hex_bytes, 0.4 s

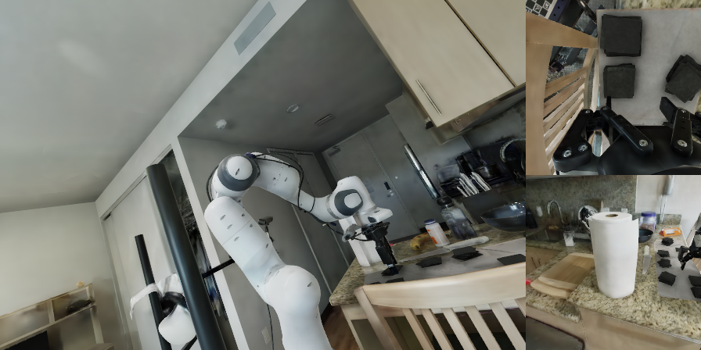R 370 298 797, 2 100 2, 56 -2 83, 75. Camera 346, 9 -22 97, 93 38 0

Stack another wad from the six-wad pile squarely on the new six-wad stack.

6039CE8017FC80E8402BB
